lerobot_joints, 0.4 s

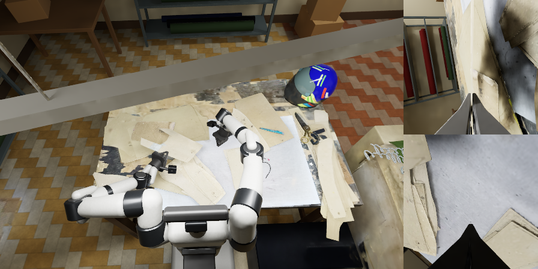R joints -75 14 -77 -48 48 66 -58, 487 -118 92, -22 26 -94, 60 -72 -34, 0. L joints -43 78 -78 -125 -28 17 14, 428 165 127, 82 -42 -39, -35 17 -92, 2. Camera -160 -24 1204, 54 0 -84, -4 -100 -2
{"right_j1.pos": -75.3, "right_j2.pos": 13.9, "right_j3.pos": -76.6, "right_j4.pos": -48.1, "right_j5.pos": 48.2, "right_j6.pos": 66.1, "right_j7.pos": -57.6, "right_grip.pos": 0, "left_j1.pos": -43.5, "left_j2.pos": 78.0, "left_j3.pos": -77.9, "left_j4.pos": -125.4, "left_j5.pos": -28.1, "left_j6.pos": 17.5, "left_j7.pos": 14.0, "left_grip.pos": 2}

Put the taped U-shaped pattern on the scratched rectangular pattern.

{"right_j1.pos": -75.3, "right_j2.pos": 13.9, "right_j3.pos": -76.6, "right_j4.pos": -48.1, "right_j5.pos": 48.2, "right_j6.pos": 66.1, "right_j7.pos": -57.6, "right_grip.pos": 0, "left_j1.pos": -38.4, "left_j2.pos": 75.4, "left_j3.pos": -65.3, "left_j4.pos": -119.5, "left_j5.pos": -23.6, "left_j6.pos": 16.4, "left_j7.pos": 8.8, "left_grip.pos": 0}
